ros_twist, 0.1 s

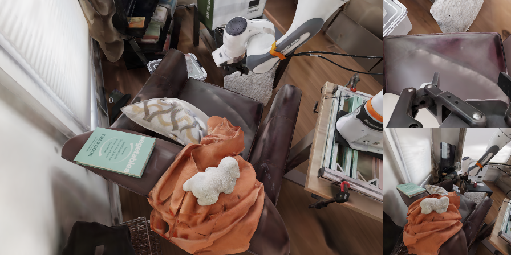R 582 -82 336, 0 -40 -92, -100 4 -2, 89. Camera 443 675 1047, 22 -46 -86, -90 -44 0

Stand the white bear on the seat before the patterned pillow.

twist: {linear: {x: -0.047, y: 0.205, z: 0.202}, angular: {x: 0.00, y: 0.00, z: 0.00}}
gripper: {position: 0.089}
